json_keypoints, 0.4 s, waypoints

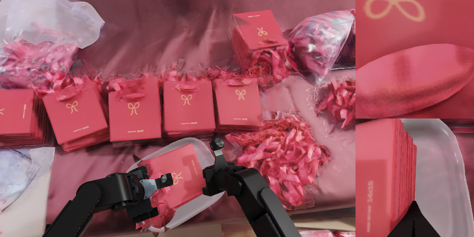R 542 -179 18, 33 46 -82, 29 -88 -37, 0. L 498 -34 18, 9 -44 -89, -98 -22 1, 82. Camera 349 -29 831, 42 -11 -90, -8 -99 8
{"right": {"points": [502.3, -234.1, 117.3, 539.2, -170.3, 22.0, 545.0, -187.9, 14.6]}, "left": {"points": [486.9, 18.6, 124.9, 447.8, -45.1, 18.0, 547.5, -22.8, 17.1]}}

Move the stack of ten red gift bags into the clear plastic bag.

{"right": {"points": [502.1, -235.2, 117.7, 537.5, -171.4, 22.0, 543.6, -188.9, 14.6]}, "left": {"points": [482.9, 16.9, 124.7, 442.0, -42.9, 16.0, 542.8, -22.3, 15.5]}}
